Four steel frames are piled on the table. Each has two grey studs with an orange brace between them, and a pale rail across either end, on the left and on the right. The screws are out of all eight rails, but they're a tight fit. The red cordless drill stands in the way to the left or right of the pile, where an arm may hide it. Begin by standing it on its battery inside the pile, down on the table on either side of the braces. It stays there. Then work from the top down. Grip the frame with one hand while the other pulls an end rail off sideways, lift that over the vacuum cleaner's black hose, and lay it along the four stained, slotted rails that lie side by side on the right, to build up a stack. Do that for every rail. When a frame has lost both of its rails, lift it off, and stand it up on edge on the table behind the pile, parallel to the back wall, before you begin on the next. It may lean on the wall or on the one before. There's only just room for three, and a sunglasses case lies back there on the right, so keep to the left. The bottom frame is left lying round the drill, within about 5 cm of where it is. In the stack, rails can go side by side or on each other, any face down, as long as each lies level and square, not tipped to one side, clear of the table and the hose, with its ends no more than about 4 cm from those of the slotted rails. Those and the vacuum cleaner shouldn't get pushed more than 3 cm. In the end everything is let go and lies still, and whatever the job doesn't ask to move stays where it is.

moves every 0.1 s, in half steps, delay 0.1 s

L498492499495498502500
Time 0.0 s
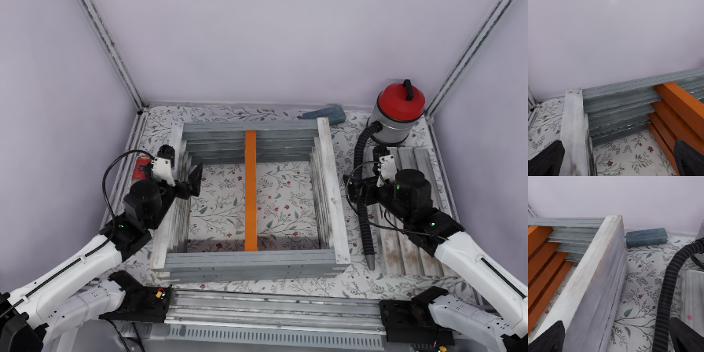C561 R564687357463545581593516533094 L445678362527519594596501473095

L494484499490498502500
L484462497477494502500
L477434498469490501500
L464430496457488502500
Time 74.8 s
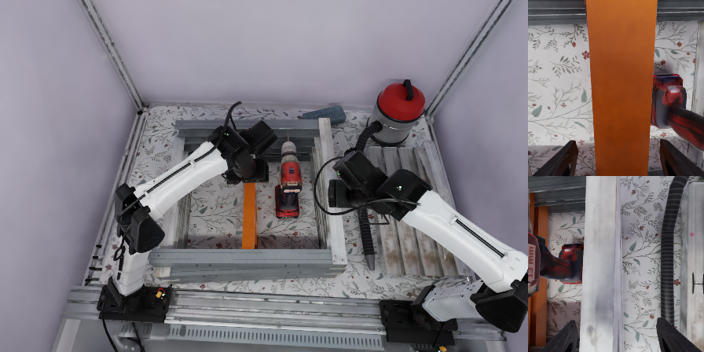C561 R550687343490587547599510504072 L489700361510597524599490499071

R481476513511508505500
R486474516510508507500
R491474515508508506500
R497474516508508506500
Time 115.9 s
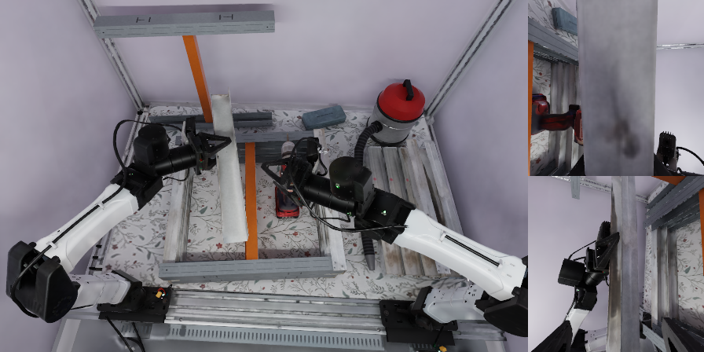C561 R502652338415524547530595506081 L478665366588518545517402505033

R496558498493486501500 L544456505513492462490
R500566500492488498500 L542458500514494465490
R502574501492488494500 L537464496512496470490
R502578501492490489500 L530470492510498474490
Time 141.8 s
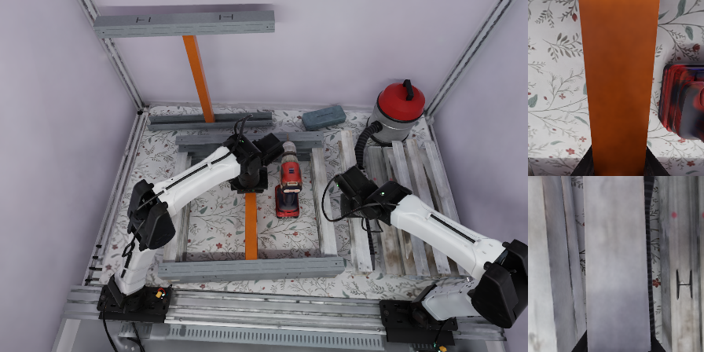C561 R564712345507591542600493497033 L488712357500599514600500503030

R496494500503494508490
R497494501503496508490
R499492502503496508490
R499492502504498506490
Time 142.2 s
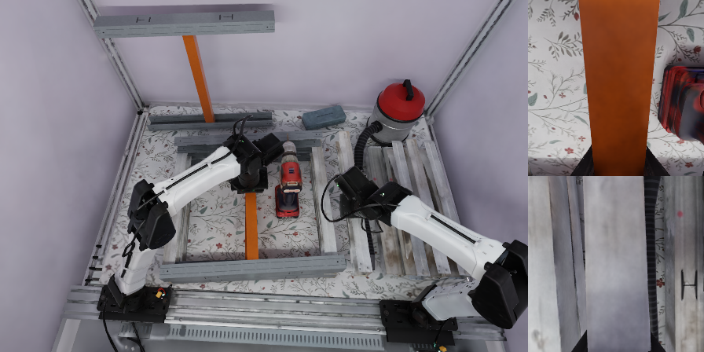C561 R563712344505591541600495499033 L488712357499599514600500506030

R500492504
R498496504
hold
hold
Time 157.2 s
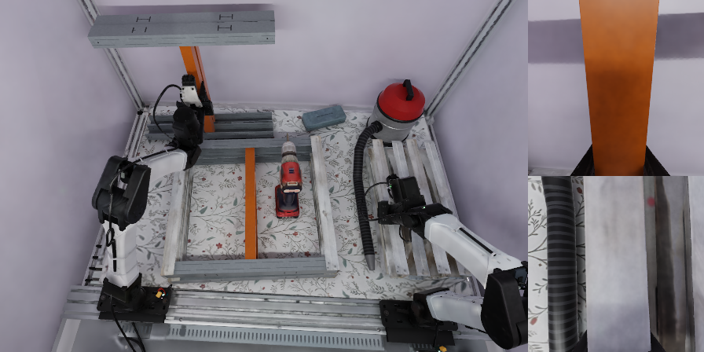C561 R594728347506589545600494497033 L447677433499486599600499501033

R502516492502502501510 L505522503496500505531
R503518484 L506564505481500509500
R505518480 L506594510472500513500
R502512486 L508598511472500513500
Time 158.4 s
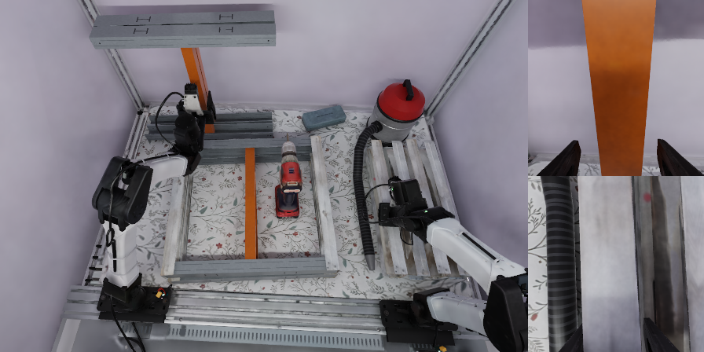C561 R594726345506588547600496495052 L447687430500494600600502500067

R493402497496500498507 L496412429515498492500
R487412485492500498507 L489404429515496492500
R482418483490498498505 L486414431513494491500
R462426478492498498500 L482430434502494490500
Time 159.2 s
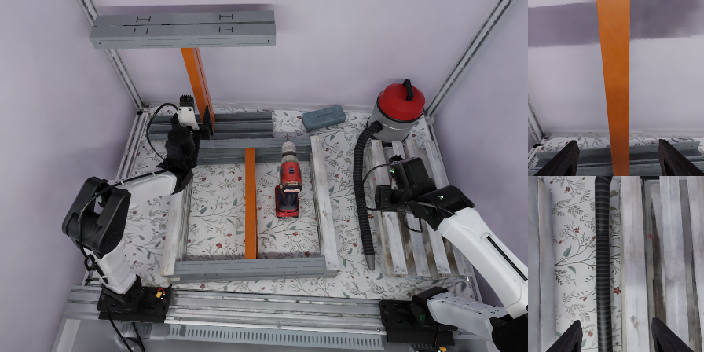C561 R584699346503586550600498498063 L446681411502502600600503498069

R435462474495504497500 L477490441468494489500
R434466471495506497500 L478504439464496492500
R433466473498508499500 L477512436463496494500
R433468473499508497500 L477514436463496494500
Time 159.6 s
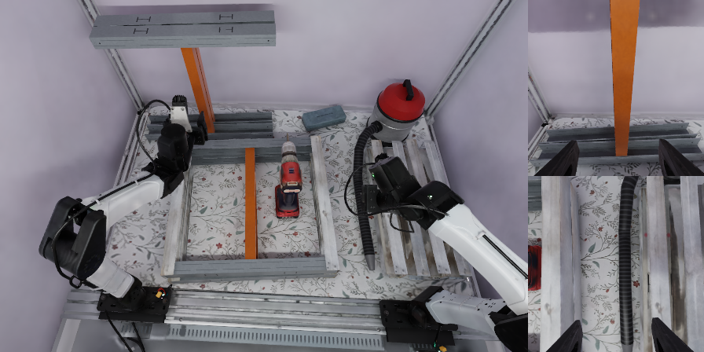C561 R571692342500586550600500500063 L444679403502517598600500498069

R430472469501506498500 L478516434464496492500
R430474469501506498500 L481516433464498492500
R432476470503506499500 L481514436464498492500
R432476470503508499500 L483512437467498491500
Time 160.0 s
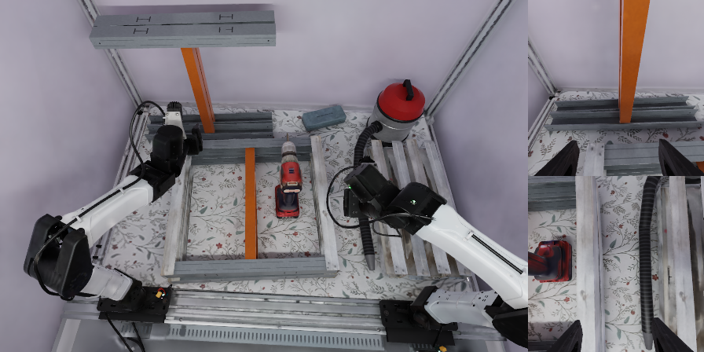C561 R558688337498586551600502501063 L441684394501536593600500499069

R430474471504508500500 L484508440467498491500
R431474472505508498500 L487500443472498489500
R429476473505506498500 L488496446474498490500
R430478474505506498500 L489492448476498489500
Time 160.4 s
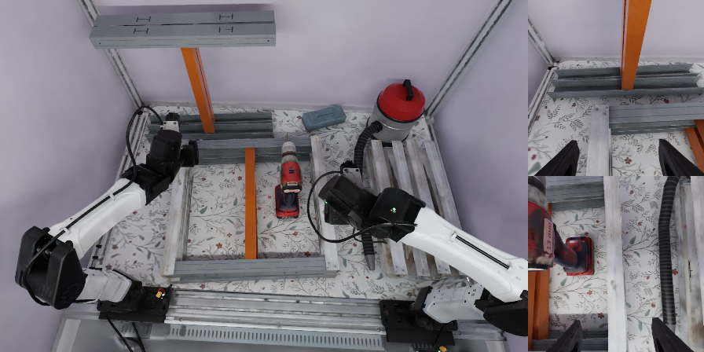C561 R545684332495584553600505501063 L438691385502555584600499498069

R430478474505506498500 L488492450476496489500
R429482478506506496500 L487494452479496488500
R425486480506506496500 L486496454479496488500
R426490483506504496500 L485498457481496489500
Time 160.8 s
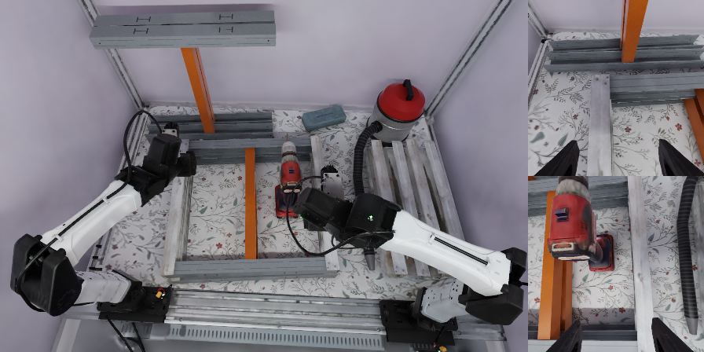C561 R532681328492583555600509502063 L437696377504568574600498497069

R425498489508504497500 L482504458480494491500
R425504496509504495500 L479510459479494492500
R424508502509502495500 L479512459479494492500
R423520513509502495505 L478520457477494492500
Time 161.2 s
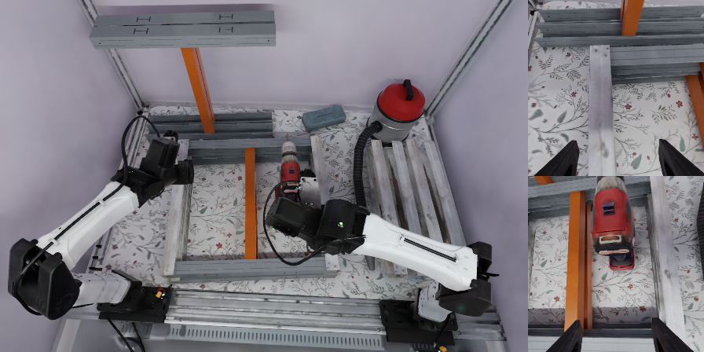C561 R518680326490581557599511501063 L436701370505577564600496497069

R427530519509500495505 L478528452477494492500
R429532524510500498500 L479536450475494493500
R428538535511500501500 L481534456478494494500
R428542541511498501500 L483526466483494494500
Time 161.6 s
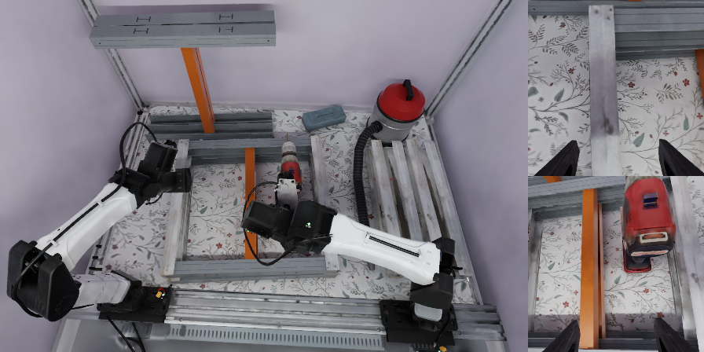C561 R507685328491580559599511501068 L434707363506585552600494498069

R430544546511498501500 L484518473486494496500
R437548554511498501500 L486508482493494497500
R442552561511496501500 L489498490497494496500
R452552568509496500500 L490494498502492496500
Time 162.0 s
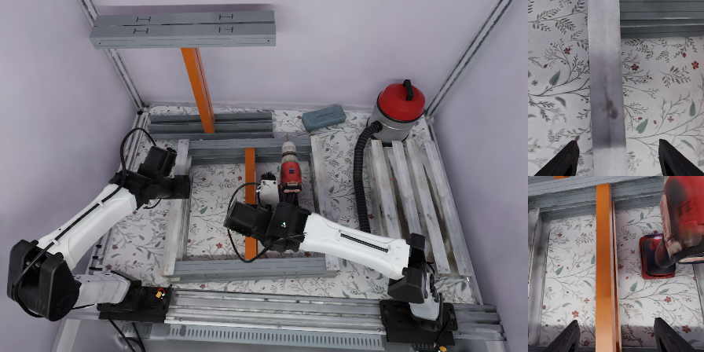C561 R497694333489579560599513502068 L433711359507589545600493498069

R458552571509496500500 L489492499504492497500
R463550564508496497500 L488490501504492497500
R465542552508496497500 L490488502504492497500
R469532543505494498500 L491486505505494498500
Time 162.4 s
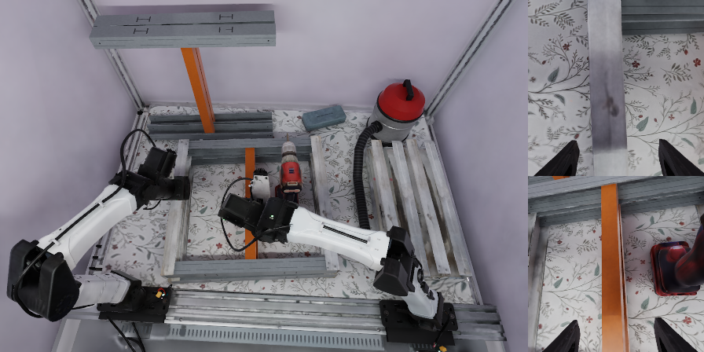C561 R492702341488577562599514502068 L433712358507589545600492499069

R474524536505494498500 L496490503
R480516533505496498500 L496494503
R484514530505496498505 L496498503
R484516525504496497505
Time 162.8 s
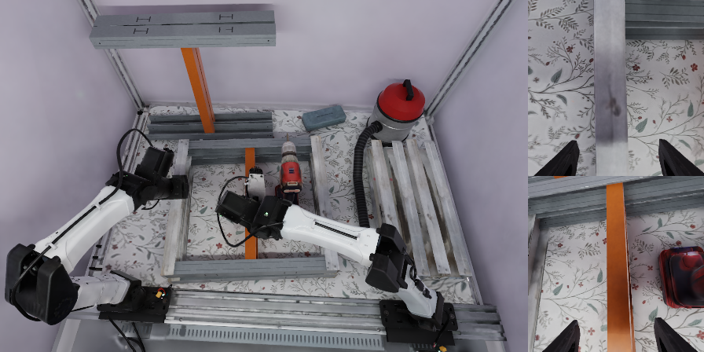C561 R489706345487576563599515503068 L432710359508588546600491501069

R486518524
R488520525
R488520525
R490518522
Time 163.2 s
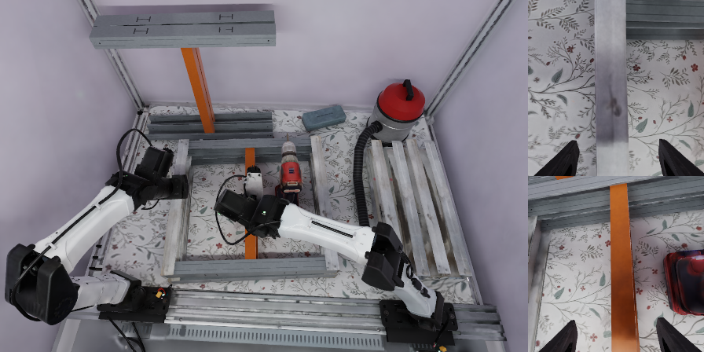C561 R487708347487576564599515503072 L432710359508588546600491501069

R491514518
R493510514
R494508513
R494508513
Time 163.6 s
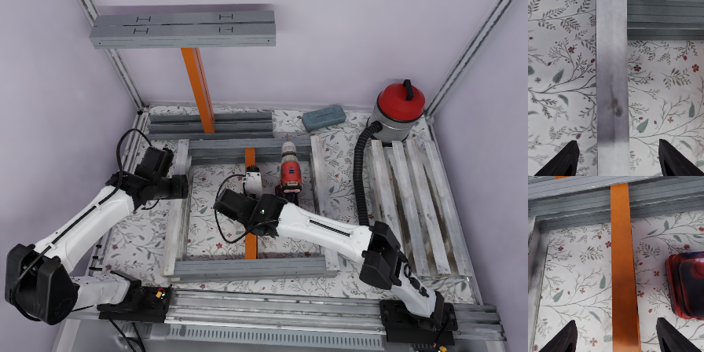C561 R487709348487576564599515503072 L432710359507588546600491501069

R495508511
R495508511
R498508510
R502506505
R502502501
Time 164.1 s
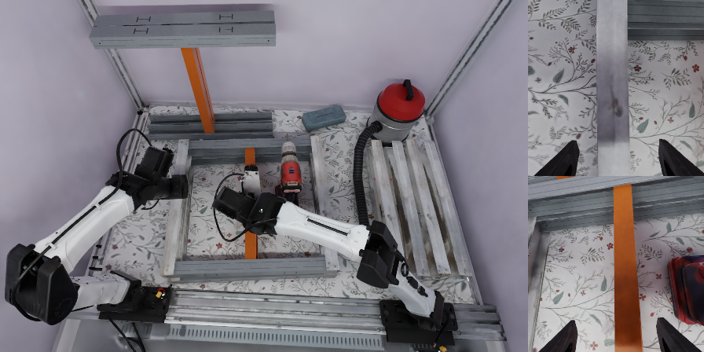C561 R486709350487575564599514504072 L432710359507588547600491501069

hold
hold
hold
hold
hold
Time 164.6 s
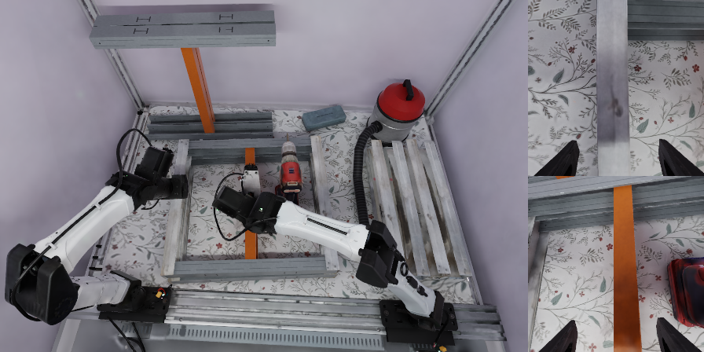C561 R486710350487575564599513505072 L432710359507588547600491501069

hold
hold
hold
hold
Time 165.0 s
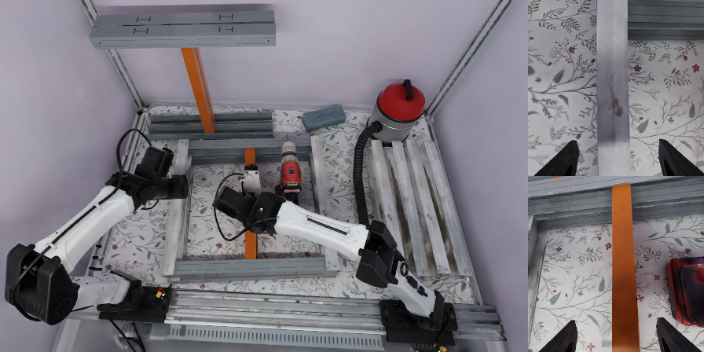C561 R486710350488576564599513505072 L432710359507588547600491501069

R498510499 L500510500495500502500
R500522500499500497500 L501520498492500503500
R501544498496500494500 L499542497484500506500
R503566499494500489500 L498558495479500508500
R504586500493500486500 L496570494475500510500
R505594498492500483500 L495572491475500510500
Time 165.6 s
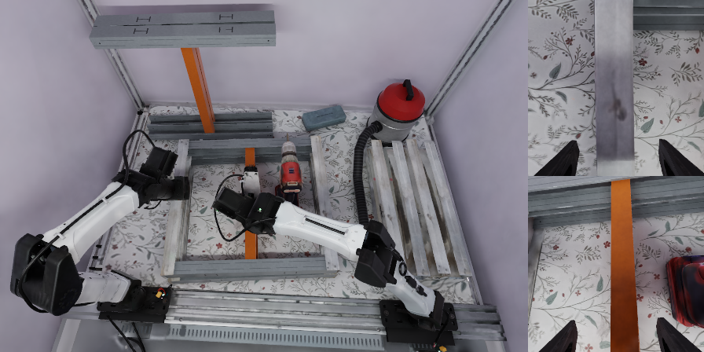C561 R486713350489577563599510504072 L431716359504592540600494502069

R505582498493500486500 L495560491478500509500
R505568498494500489500 L496548494483500508500
R505544498497500492460 L498528495489500504460
R503526499497500496460 L499514497495500502460
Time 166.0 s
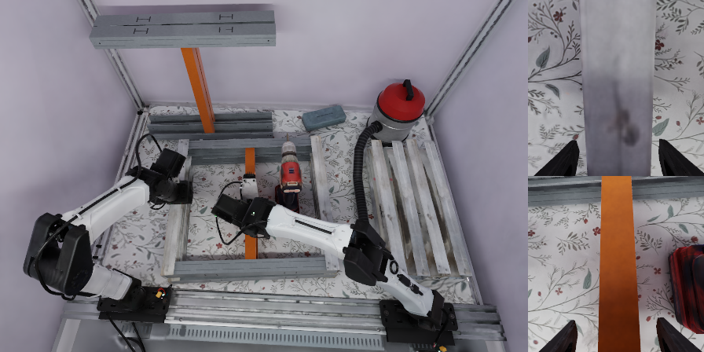C561 R487723350495579561600503504065 L431725358500595530600499502062

R503516499499500497460 L499504497497500501460
R503514499499500497477 L497504496497500501476
R503514499500500500480 L497504496497500501477
R503514499500500500480 L499504497497500501477
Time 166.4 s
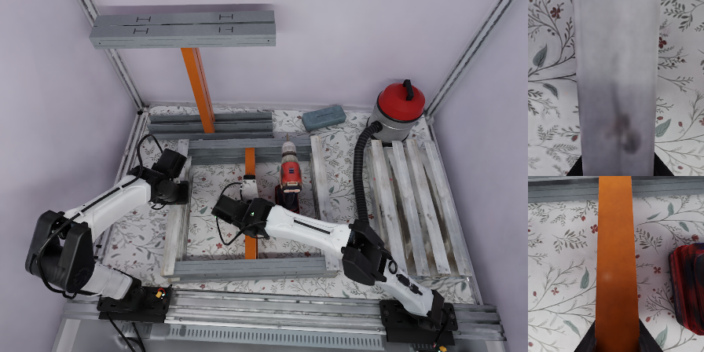C561 R487724350495579561600503504030 L431726358500596529600499502034

R503514499498500499480 L499504497
R501510498 L477502492498498504490
R501504498500500500490 L457502484497498505490
R500504500 L437502479497496507490
R500504500 L418502472496496509490
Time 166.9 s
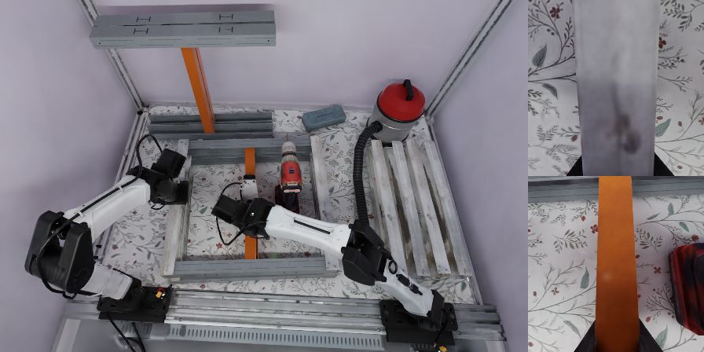C561 R487724350495579561600503504030 L431726358502596529600497502034

R503506499 L422502472496496531490
R506506501 L431502477497494549490
R514506504 L440500483495494566490
R514506504 L441500485496494580490
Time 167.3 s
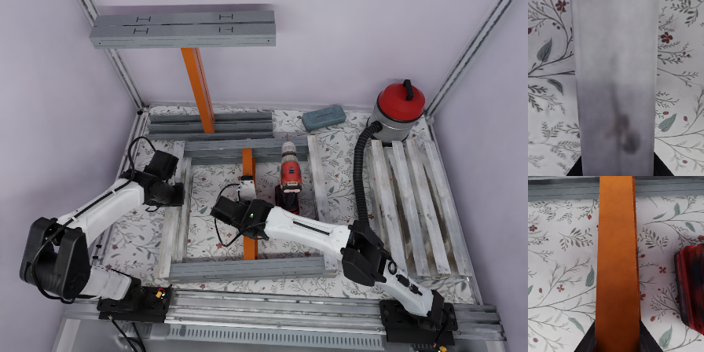C561 R486724349493579561600503507030 L428726356501596529600499502034

R514504504 L442498488496494551490
R514506504 L441500485496494518490
R513506501 L437500484496494494490
R511506501 L435502483496496480490
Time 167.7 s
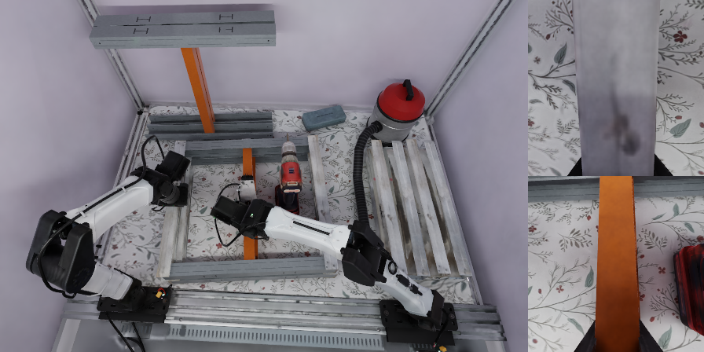C561 R486724349494579561600503506030 L428726356491595530600509502033

R510504502 L441500484496496505490
R513506501 L450498485497494534490
R514506502498506499490 L465498486498488552490
R514506502498506499490 L467498486498486565490
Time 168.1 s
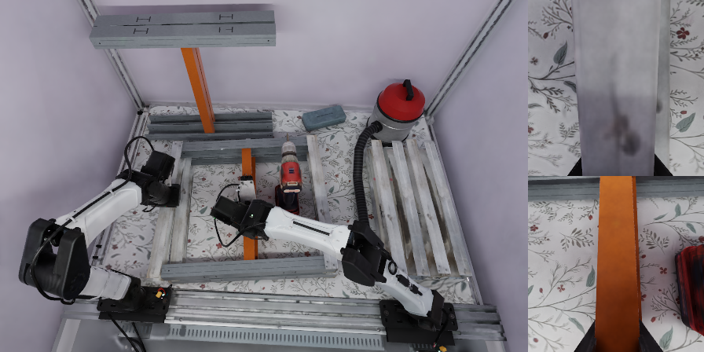C561 R485724349493579561600503507030 L424726356496595530600505498033

R514504502498506499490 L462498487496486538490
R513506501 L456500486496488509490
R511506501 L450500485497490488490
R511506501 L450502485496490471490
